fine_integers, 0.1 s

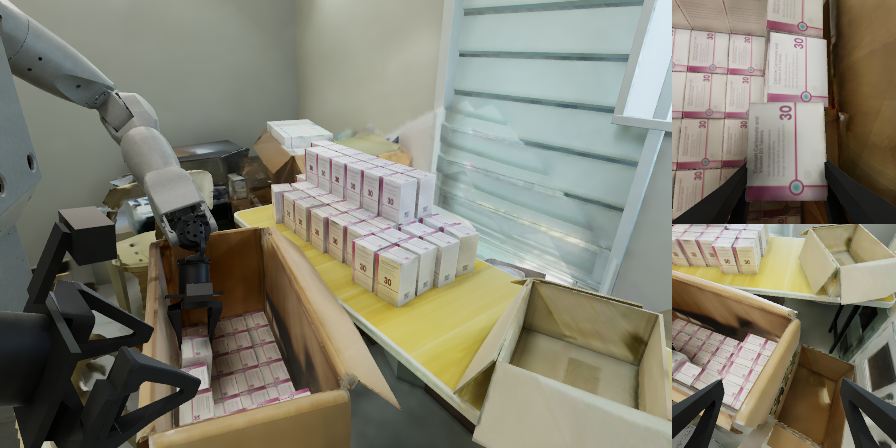R 350 -405 220, 76 37 -53, 44 -90 -1, 89. L 345 -36 -57, -9 -57 -82, -98 -9 17, 48. Camera 407 -699 457, 28 87 -40, 95 -30 0
34990,-40536,21960,-25040,-5718,-13839,8900,34465,-3637,-5688,19509,-16974,4374,4845

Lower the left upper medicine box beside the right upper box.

34981,-40518,21953,-25034,-5717,-13838,8889,34219,-3783,-6644,19576,-16868,4264,4326
